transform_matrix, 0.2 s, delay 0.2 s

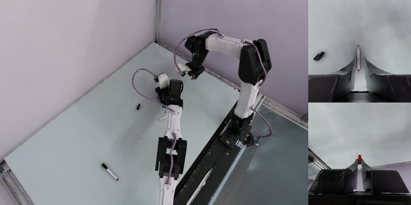R 335 -400 93, 4 24 -97, 95 -30 -4, 12. L 421 -211 29, 77 -29 -58, -34 -94 1, 23. Camera 110 202 834, 33 -38 -86, -76 -65 0
right matrix: 0.296 0.955 0.035 0.335 0.923 -0.296 0.245 -0.400 0.244 -0.040 -0.969 0.093; gripper: 0.012
left matrix: 0.545 -0.342 0.766 0.421 -0.187 -0.940 -0.286 -0.211 0.817 0.013 -0.576 0.029; gripper: 0.023

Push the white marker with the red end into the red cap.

right matrix: 0.295 0.955 0.034 0.334 0.924 -0.294 0.245 -0.400 0.244 -0.041 -0.969 0.093; gripper: 0.000
left matrix: 0.551 -0.333 0.765 0.420 -0.187 -0.943 -0.275 -0.211 0.813 0.008 -0.582 0.022; gripper: 0.000
